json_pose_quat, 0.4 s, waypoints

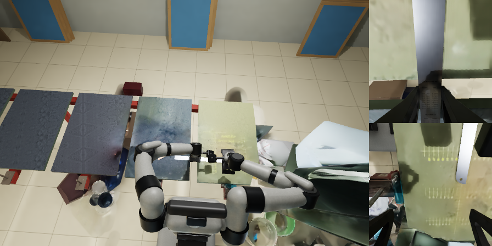R 304 -183 136, 2 1 -100, 100 0 2, 89. L 379 -17 13, 2 -4 -100, -100 2 -2, 25. Camera -100 44 1296, 49 1 -87, 5 -100 1
{"right": {"position": [0.304, -0.183, 0.136], "rotation": [0.006, 0.707, 0.707, 0.010], "gripper": 0.089}, "left": {"position": [0.379, -0.017, 0.013], "rotation": [0.007, 0.698, -0.716, 0.022], "gripper": 0.025}}

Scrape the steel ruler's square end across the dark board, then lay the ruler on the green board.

{"left": {"position": [0.346, -0.017, 0.012], "rotation": [0.019, 0.699, -0.714, 0.030], "gripper": 0.018}}
